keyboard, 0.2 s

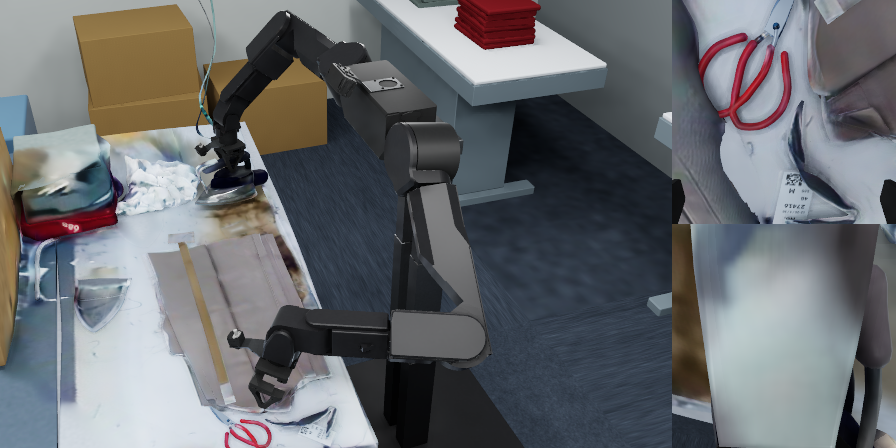R -322 1109 1926, -2 100 0, -60 -1 80, 26. L -128 1083 1016, -23 97 7, 26 -1 97, 99. Base. Camera 1219, 0 56 83, 100 0 0

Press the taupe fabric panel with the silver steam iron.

R> d4 f6 l1 x26
